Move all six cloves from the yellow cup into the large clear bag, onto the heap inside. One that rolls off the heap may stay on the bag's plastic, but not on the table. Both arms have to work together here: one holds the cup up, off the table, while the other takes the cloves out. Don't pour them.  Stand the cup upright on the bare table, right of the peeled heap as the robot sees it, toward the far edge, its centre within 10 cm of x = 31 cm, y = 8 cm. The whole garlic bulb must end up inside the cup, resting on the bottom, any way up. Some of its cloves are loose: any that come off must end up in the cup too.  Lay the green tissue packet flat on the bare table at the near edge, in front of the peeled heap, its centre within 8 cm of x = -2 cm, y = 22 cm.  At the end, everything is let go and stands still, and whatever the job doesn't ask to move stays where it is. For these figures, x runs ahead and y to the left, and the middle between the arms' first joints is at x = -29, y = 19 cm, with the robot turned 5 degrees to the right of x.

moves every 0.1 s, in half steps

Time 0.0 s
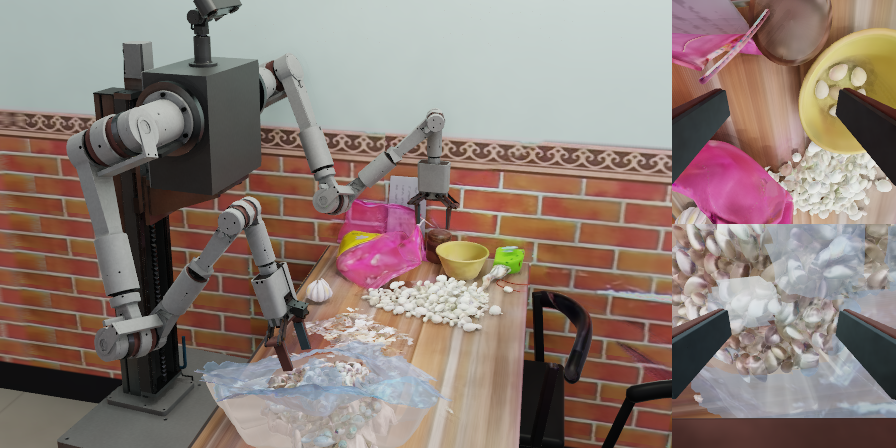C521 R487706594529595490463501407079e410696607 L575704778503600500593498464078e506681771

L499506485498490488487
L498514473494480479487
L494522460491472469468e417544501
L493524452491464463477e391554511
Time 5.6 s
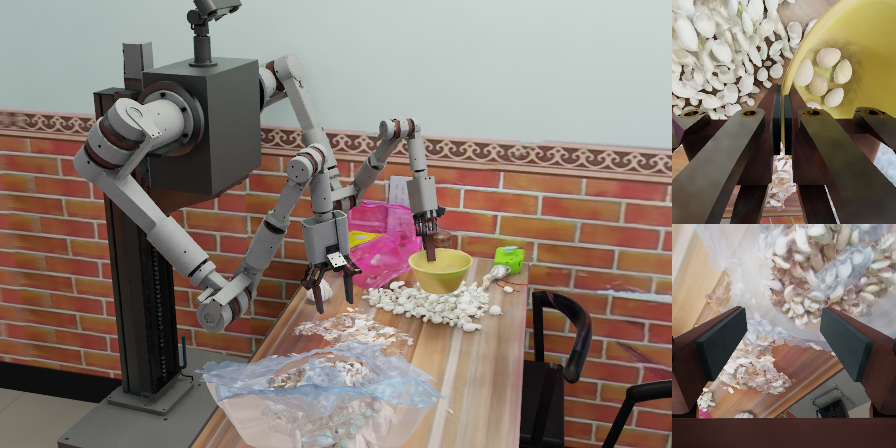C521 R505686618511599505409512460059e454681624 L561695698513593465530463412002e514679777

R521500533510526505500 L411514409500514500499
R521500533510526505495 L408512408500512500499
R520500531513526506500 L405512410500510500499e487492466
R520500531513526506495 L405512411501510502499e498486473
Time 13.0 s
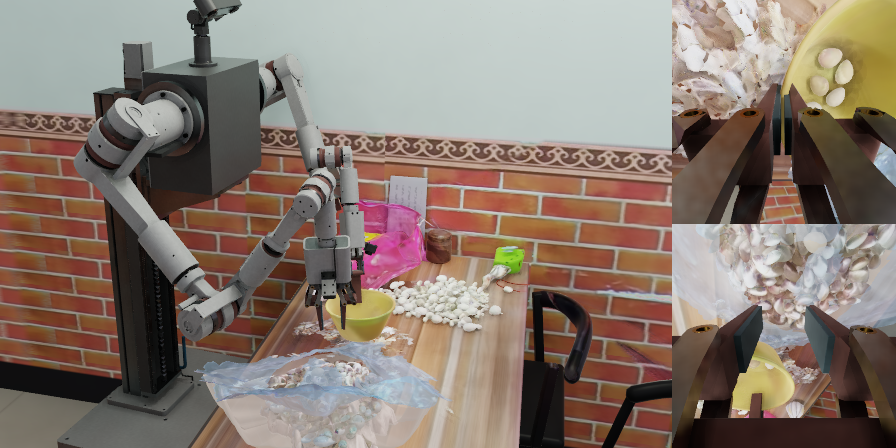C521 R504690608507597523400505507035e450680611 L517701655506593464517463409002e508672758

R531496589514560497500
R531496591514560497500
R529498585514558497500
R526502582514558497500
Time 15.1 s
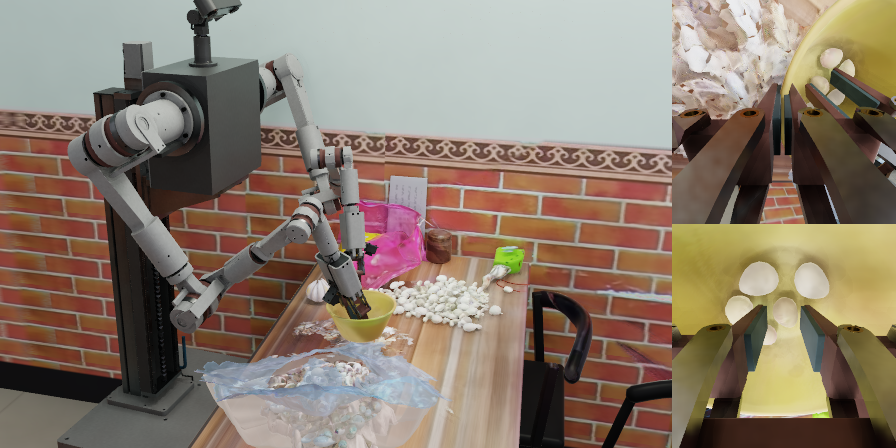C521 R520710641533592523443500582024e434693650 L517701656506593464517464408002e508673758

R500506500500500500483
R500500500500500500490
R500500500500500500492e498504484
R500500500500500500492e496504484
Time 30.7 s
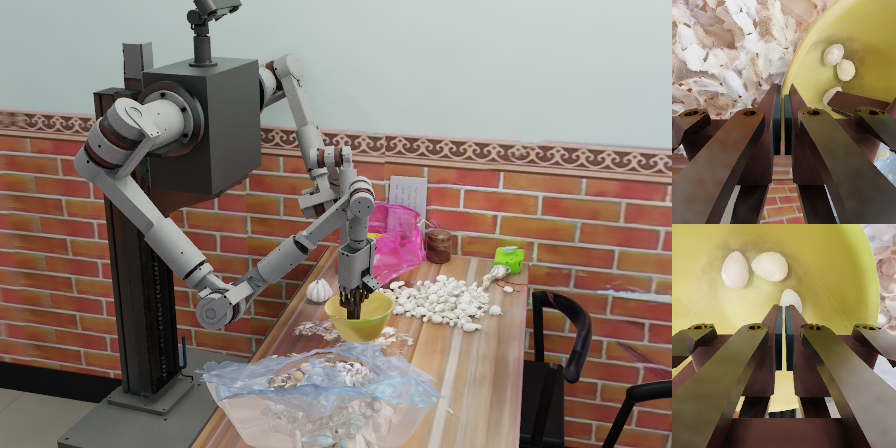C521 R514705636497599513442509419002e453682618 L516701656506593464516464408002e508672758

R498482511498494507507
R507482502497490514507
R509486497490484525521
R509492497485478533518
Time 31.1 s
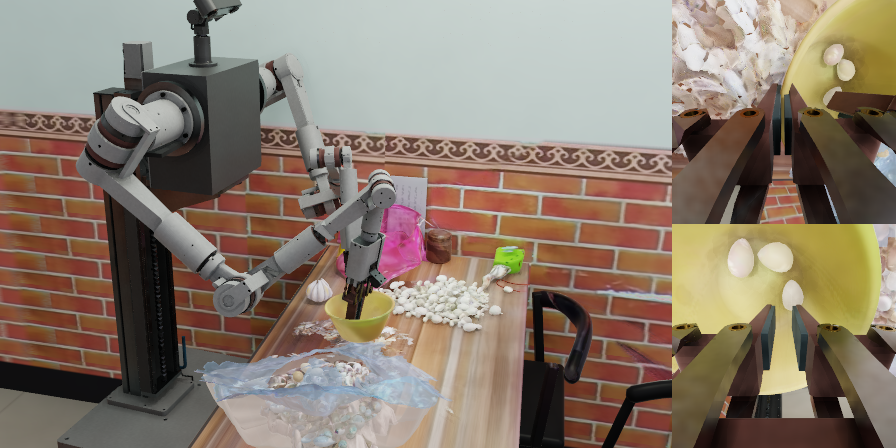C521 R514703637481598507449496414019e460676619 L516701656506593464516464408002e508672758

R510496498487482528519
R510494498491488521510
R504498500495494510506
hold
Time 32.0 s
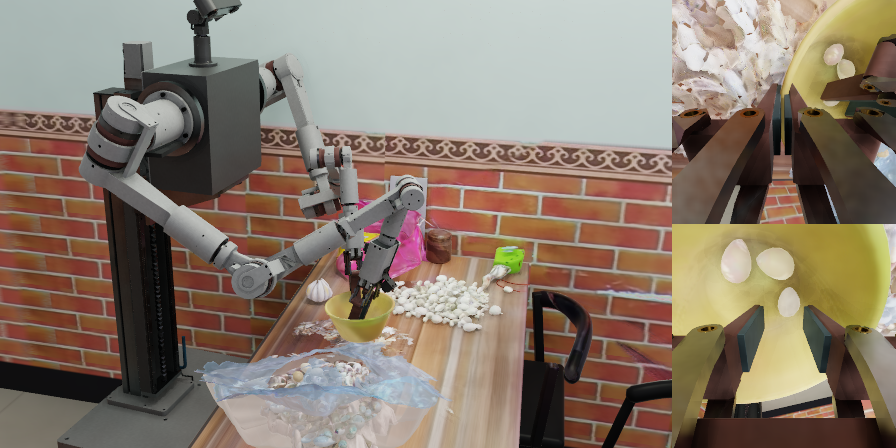C521 R515706636468595499458485410033e466670619 L516701656506593464516464408002e508672758

R488534496
R493520498500500500478
R498506501500500500478
R500500500500500500486
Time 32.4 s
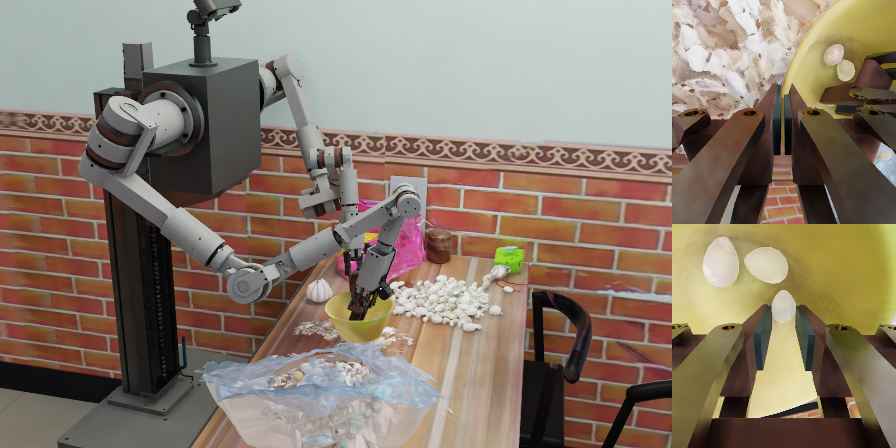C521 R514709635469595499458485411020e465672619 L516702656506593465516464408002e508673758

R500500500500500500491
R500502500500500500491
R500500500500500500491
R504474500
R508450499
R509420495
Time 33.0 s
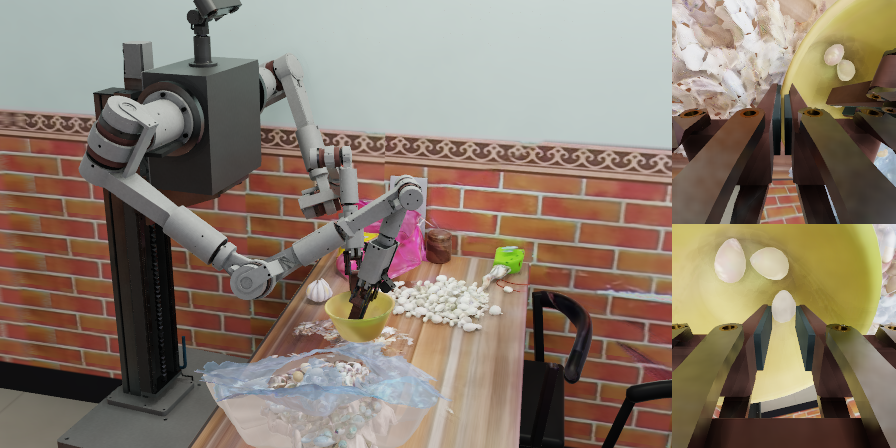C521 R515702635468595499458485411020e466670618 L516701655506593464516463408002e508672758

R507400491
R475426460502512489490
R438458431504524482490
R420490417504524482490
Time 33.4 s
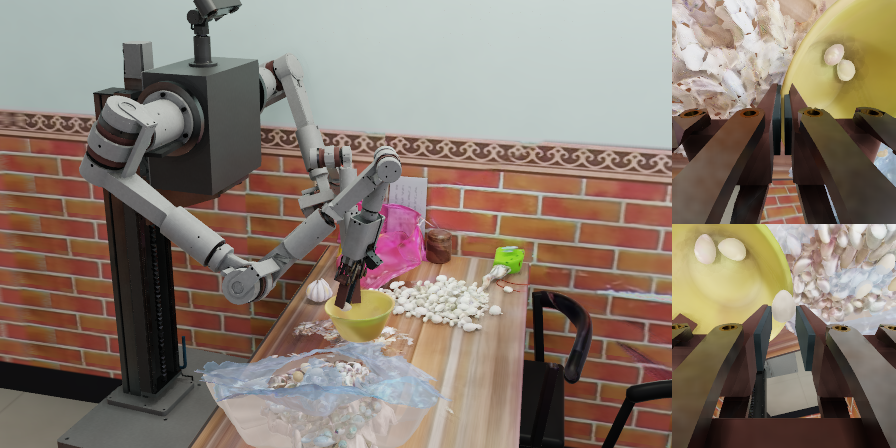C521 R507689625477597504448491415020e464669611 L516701655506593464516463408002e508672758

R455504448500514489490e453532466 Le500500500
R452510452501514491490e448532468
R440528441503518486490
R438548438501520485490
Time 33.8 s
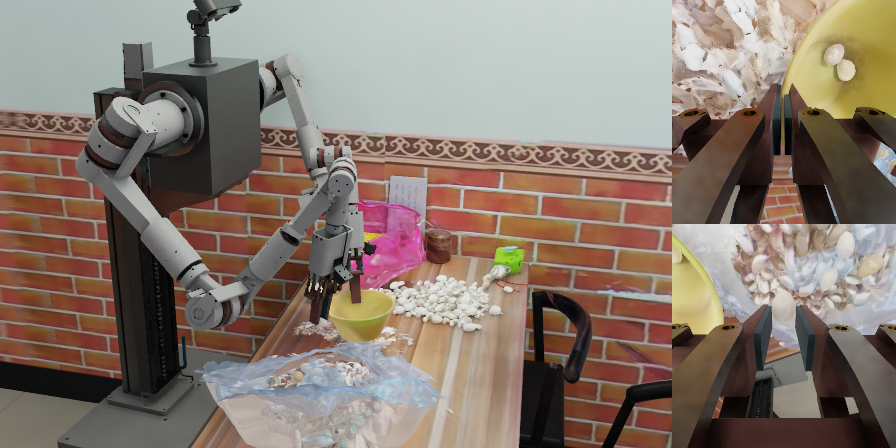C521 R495693613487599508437498422020e450678604 L516701655506593464516463408002e508672758

R461566463500510494490
R479582484
R490566495
R494550500
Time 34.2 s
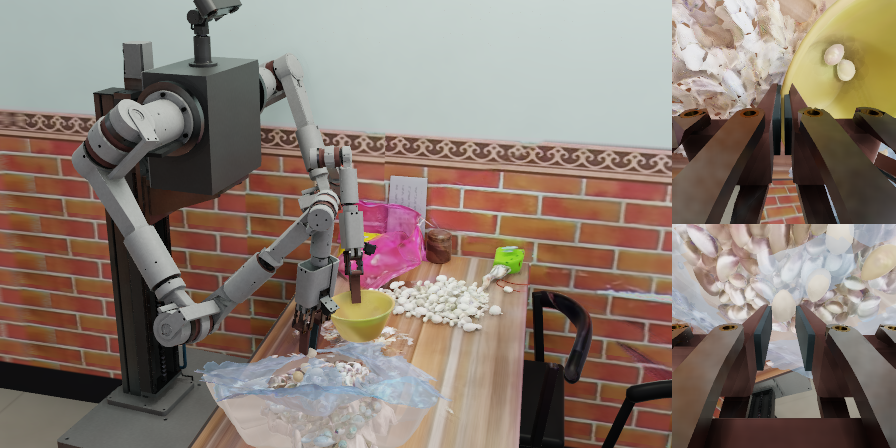C521 R491707610489599508435499424020e437686602 L516701655506593464516463408002e508672758

R498526501500500500515
R497506499500500500515
R499500498500500500511
hold
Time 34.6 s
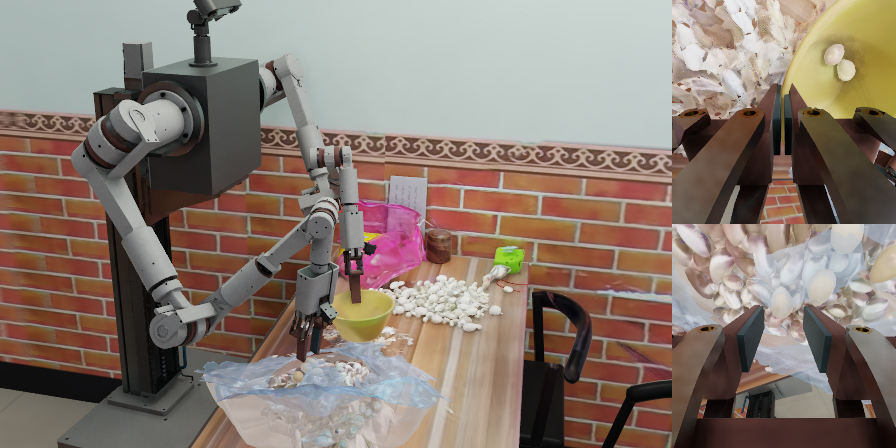C521 R491709610488599508435499424033e436687603 L516701655506593464516463408002e508672758

hold
hold
hold
hold
R500472500
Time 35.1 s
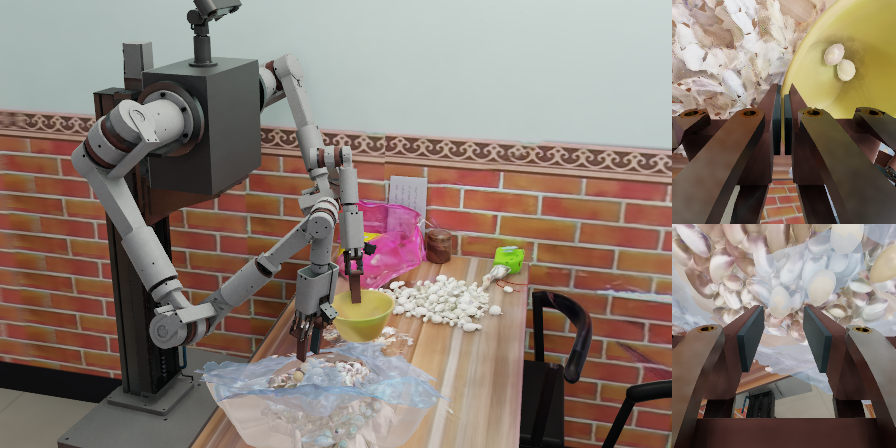C521 R491709610488599508435499424033e436687603 L516701655506593464516463408002e508672758

R500444500
R520420514501504497500
R538404528501508497500
R571436553502516495500
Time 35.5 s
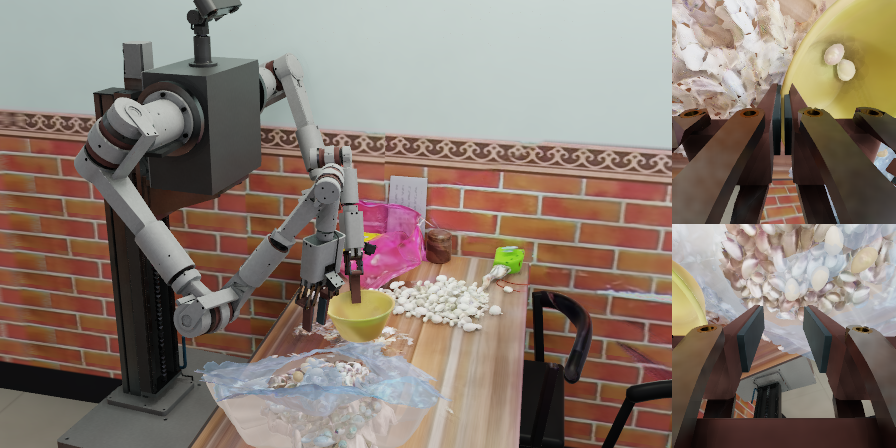C521 R496692614490599509431500428033e449679605 L516701655506593464516463408002e508672758

R596472575504524492500
R599490583504522494489
R599498583503518497489
R591510579504514499477
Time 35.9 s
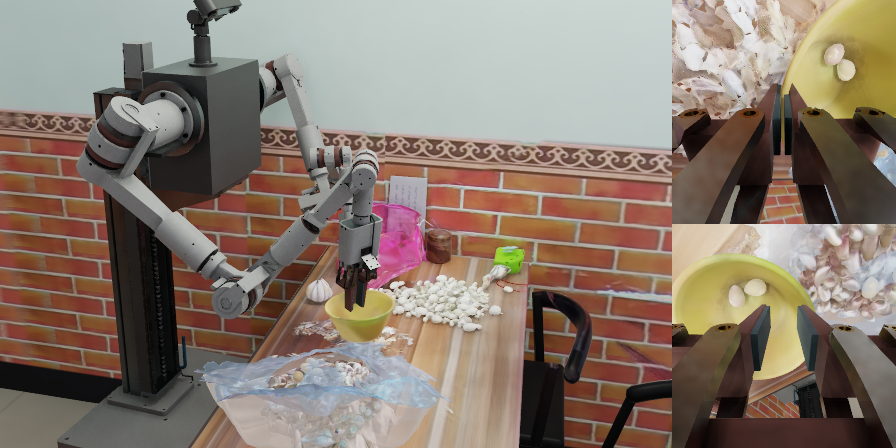C521 R515690628495599512421503439022e461674617 L516701655506593464516463408002e508672758

R588520576503512497484
R549550546502506499493
R516574520500500500505
R502566506501500502505
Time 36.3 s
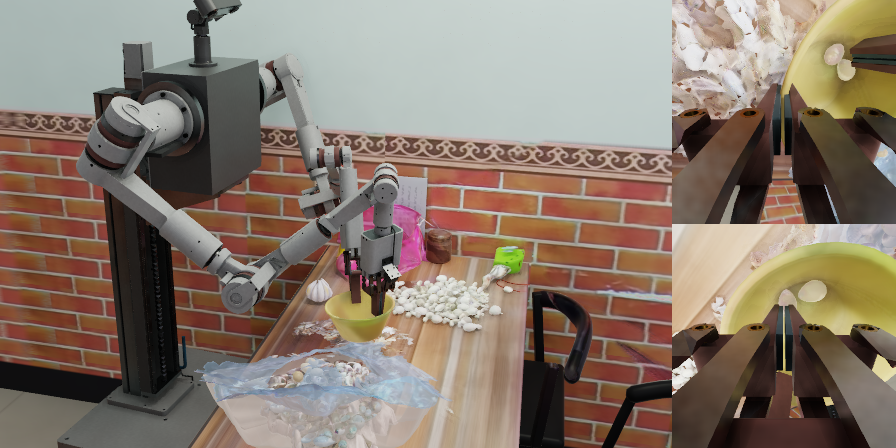C521 R528700639497599514418506444001e463675626 L516701655506593464516463408002e508672758

R498550501501500502505
R488526509500500500505
R478506521500498500505
R479500523500500500505
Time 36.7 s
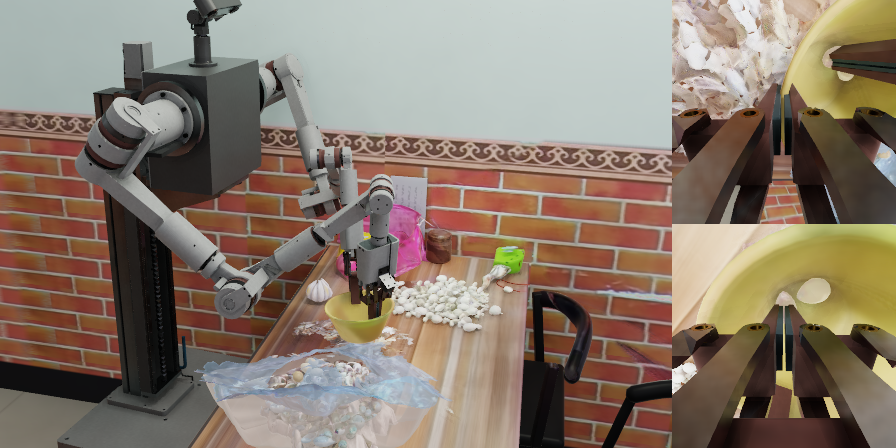C521 R525706641498599514418506443001e459679627 L516702656506593465517464408002e508673758

R479500523500500500505
R485486512500500500506
R494474502502500499506
R500480496506500493531
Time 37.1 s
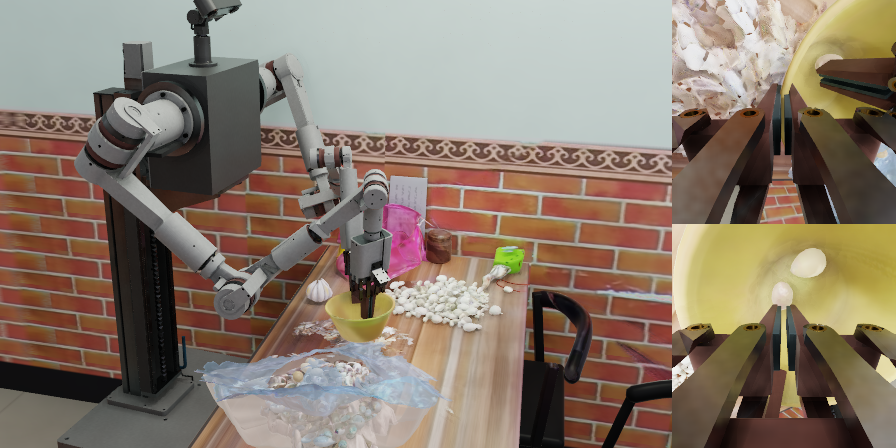C521 R522703643498599515418507443009e458680629 L516701655506593464517463408002e508672758

R502490493510500488529
R500498496508500493518
hold
hold
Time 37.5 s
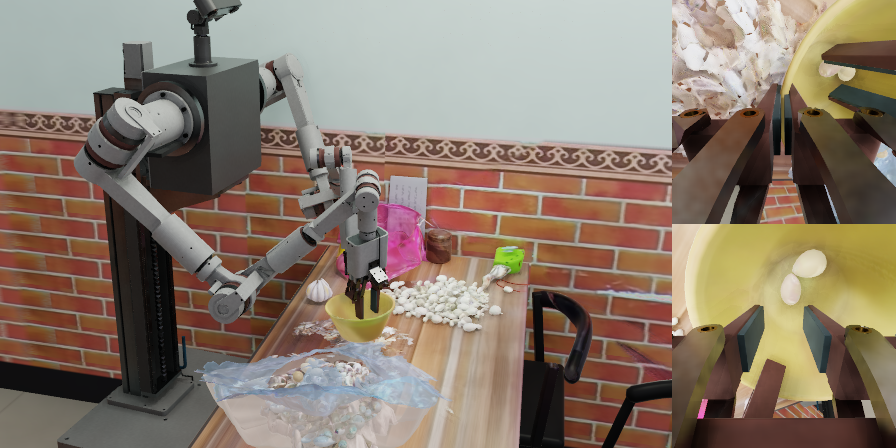C521 R522702643502598519418513444033e456681628 L516701655506593464517463408002e508672758

hold
hold
hold
hold
R506516487
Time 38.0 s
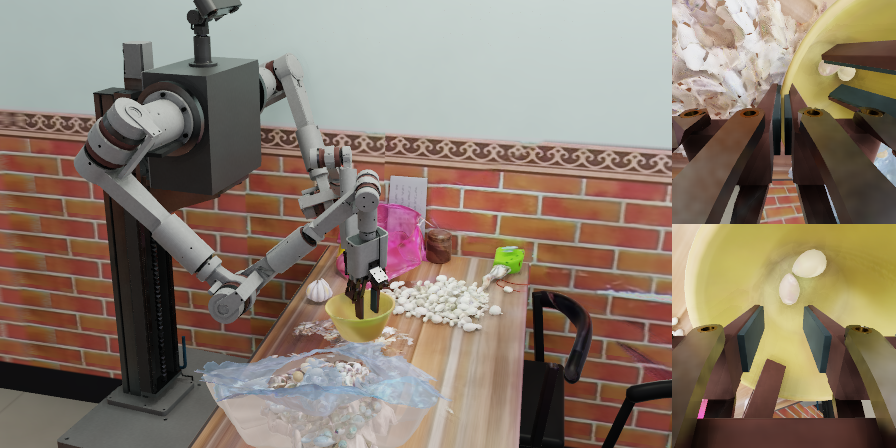C521 R523703642502598519418513444033e456681628 L516701655506593464517463408002e508672758

R512532474
R507538485
R501538502
R498522505500500500478
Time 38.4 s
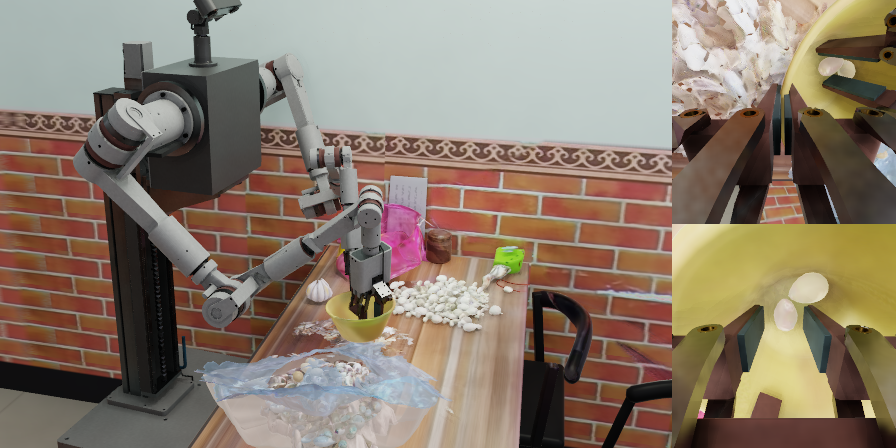C521 R524710640502598520418513444029e453683627 L517701656506593464517464408002e508672758

R499506503500500500478
R500502500500500500486
R500500500500500500493
R500500500500500500493
R500500500500500500493
R499474498
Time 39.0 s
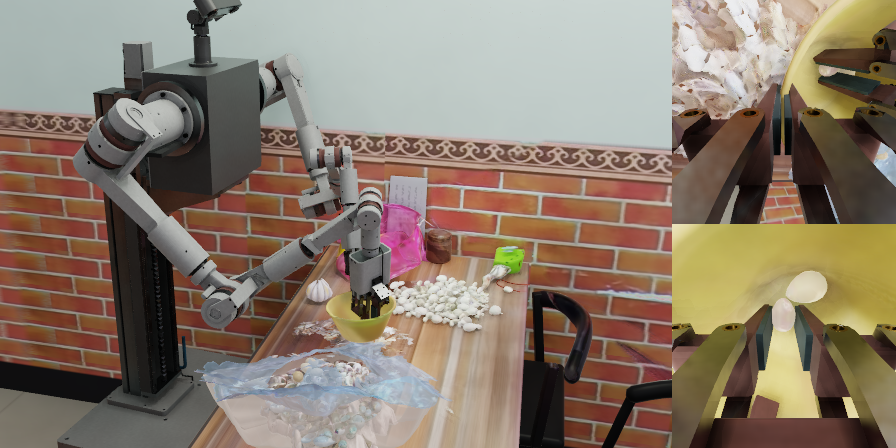C521 R524710640502598519418513444018e454682627 L517701656507593464517464408002e508672758

R500448496
R497418486
R492398477
R468424443493496498490
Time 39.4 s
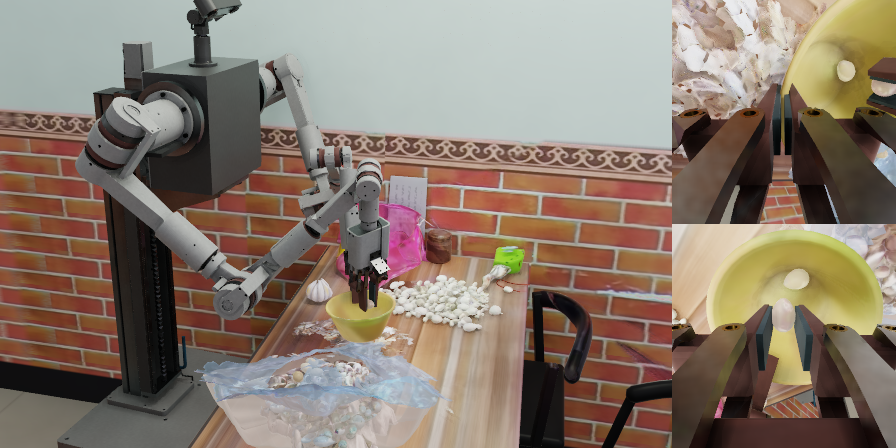C521 R521693636502598518419512443018e459677623 L517701655506593464516463408002e508672758

R441454415487494500490
R432482404483494500490
R430500402481494501490
R435526411482494503490
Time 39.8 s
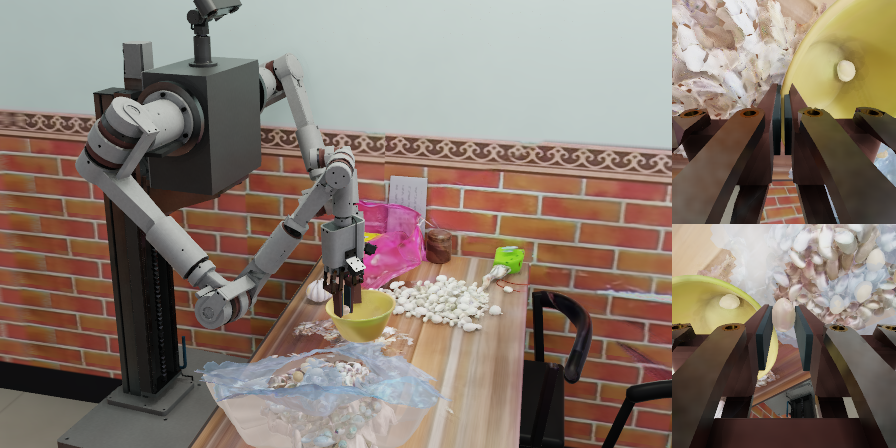C521 R507690616501600506422505437018e454678609 L517701655506593464516463408002e508672758

R442544423481494501490
R461564453490496502490
R482580479
R489568493
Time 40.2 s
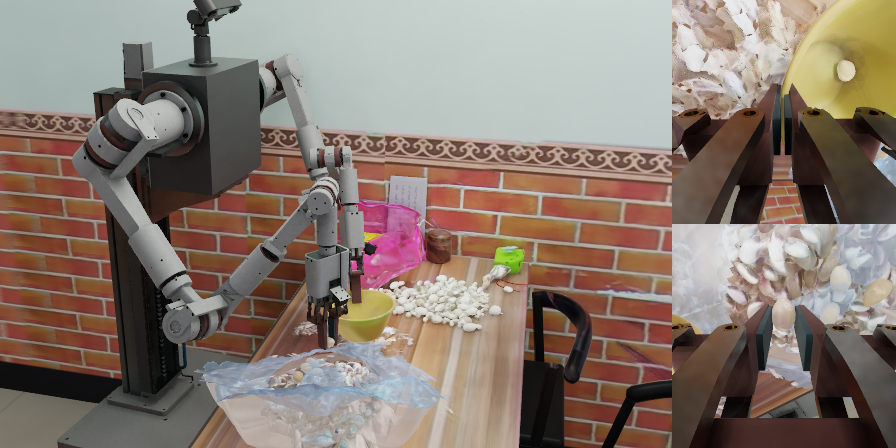C521 R501704608500600500424500435018e441685604 L517701655506593464516463408002e508672758

R493552498
R496528500500502500516
R496508500500502500516
R500502500500500500513
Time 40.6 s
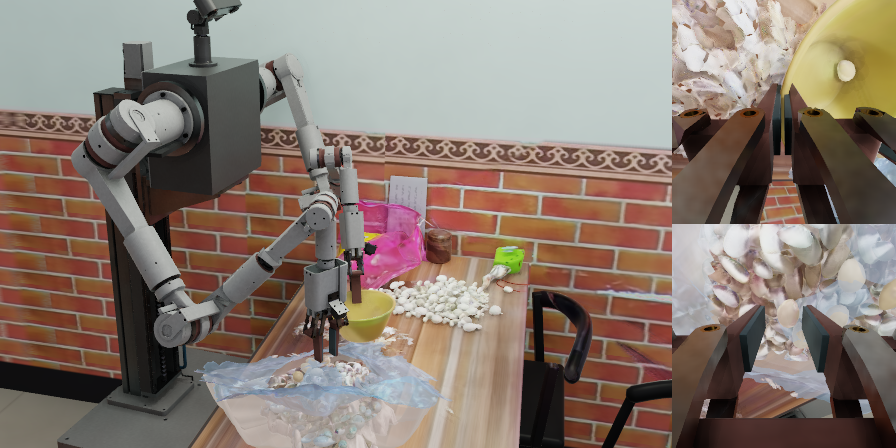C521 R500709608500600500424500435032e437687605 L517701655506593464516463408002e508672758

hold
hold
hold
hold
R500474500
